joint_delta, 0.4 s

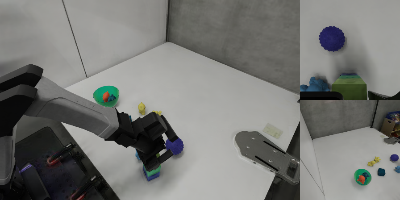R joints -29 118 71 -12 -4 -6, 390 -207 134, 48 -19 -86, -37 -93 0, 74. Camera 172 -414 721, 52 51 -69, 70 -71 0

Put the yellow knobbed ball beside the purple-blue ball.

R501375528410499500500
